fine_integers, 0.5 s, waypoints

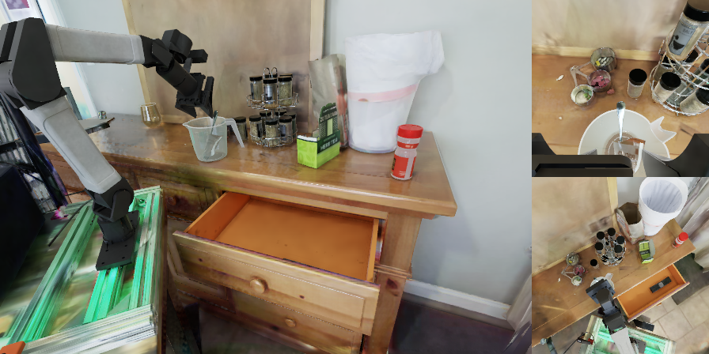R 264 255 145, 48 59 -65, 78 -63 0, 60. Camera 207 -587 340, 25 85 -47, 95 -32 -7
26388,25492,14545,-23126,-11106,-10717,5961

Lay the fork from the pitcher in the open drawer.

28598,27726,11557,-23264,-11016,-10715,2376
